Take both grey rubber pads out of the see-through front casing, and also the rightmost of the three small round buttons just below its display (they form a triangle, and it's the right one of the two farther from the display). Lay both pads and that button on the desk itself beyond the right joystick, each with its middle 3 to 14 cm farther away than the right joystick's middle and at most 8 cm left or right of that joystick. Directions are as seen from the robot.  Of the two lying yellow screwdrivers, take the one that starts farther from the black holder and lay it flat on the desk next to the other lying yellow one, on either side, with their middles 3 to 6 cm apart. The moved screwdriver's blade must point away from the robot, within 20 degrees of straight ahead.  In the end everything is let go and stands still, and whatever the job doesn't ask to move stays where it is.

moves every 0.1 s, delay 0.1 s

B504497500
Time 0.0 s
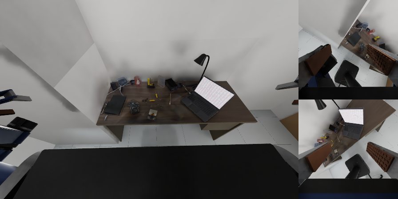C551 R626576313488584554572545447076 L366576309500582558580466549076 E500552

B508493500
L499498501 B511490500
L499498501 B514488500
B514487500
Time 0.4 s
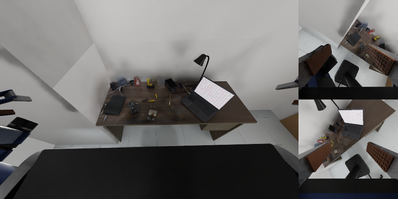C551 R628576315487584554572545447076 L368576310500582558580466549076 E500552

B515487500
B515487500
B515488500
B515488500
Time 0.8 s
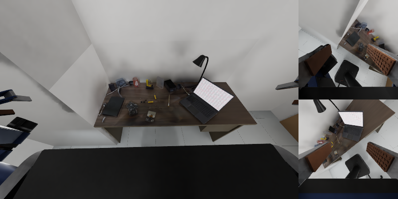C551 R628577315487584553572545447076 L369577309499582558580466550076 E500552

B515488500
B515487500
B515487500
B515487500
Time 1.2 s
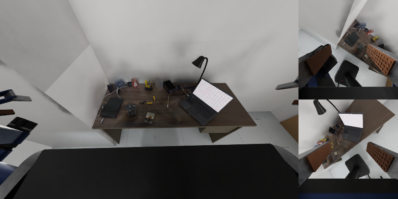C552 R625575309488584554571545446076 L365575306500582558580466549076 E500552

B515487500
B515488500
B514488500
B514488500
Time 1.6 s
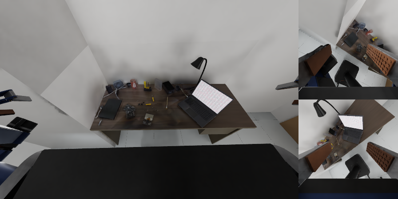C551 R630578315488584554572545447076 L370578310499582558580466549076 E500552

B514487500
B515487500
B515487500
B515487500
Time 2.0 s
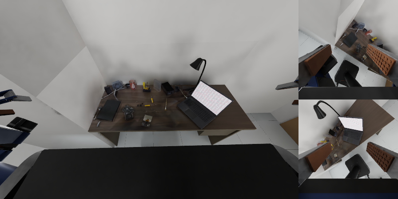C552 R626572310488584554572545446076 L367572306500582558580466549076 E500552

B515487500
B515488500
B515488500
B515488500
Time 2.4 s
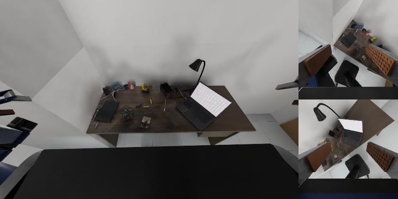C551 R629577314488584554572545447076 L369577309499582558580466549076 E500552

B515487500
B515487500
B515487500
B515487500
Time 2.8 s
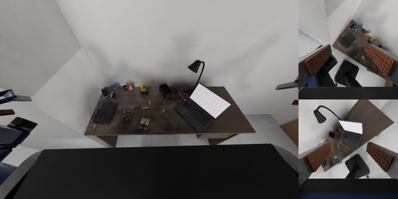C552 R628578311487584553572545447076 L369578305499582558580466550076 E500552

B515488500
B514488500
B514488500
B514487500
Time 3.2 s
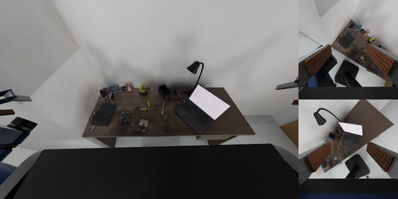C552 R625572309488584554571545446076 L365572306500582558580466549076 E500552

B515487500
B515487500
B515487500
B515487500
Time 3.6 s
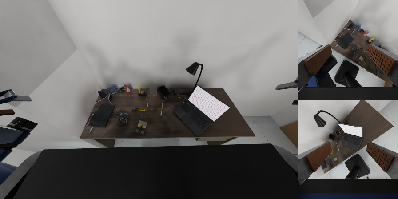C552 R627580314488584554572545447076 L368581309499582558580466549076 E500552

B515488500
B515488500
B515488500
B515487500
